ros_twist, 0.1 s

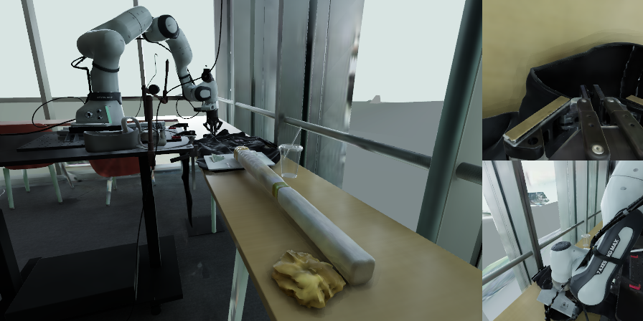R 532 355 53, 6 3 -100, 98 18 6, 11. Camera 258 -1316 372, 25 93 -28, 96 -26 0

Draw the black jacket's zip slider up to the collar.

twist: {linear: {x: 0.000, y: 0.000, z: 0.000}, angular: {x: 0.00, y: 0.00, z: 0.00}}
gripper: {position: 0.035}
